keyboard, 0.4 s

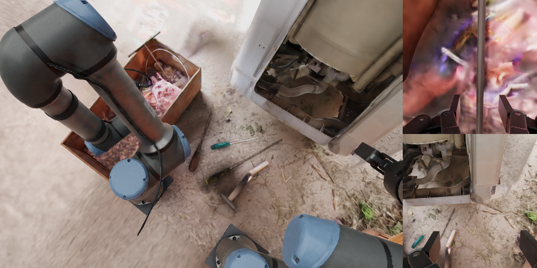R 392 561 82, 27 88 39, 80 2 -60, 88. L -306 1099 398, -4 99 14, 98 7 -18, 47. Camera 1232, 0 97 25, 100 0 0

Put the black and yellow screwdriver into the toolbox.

L> r1 x1
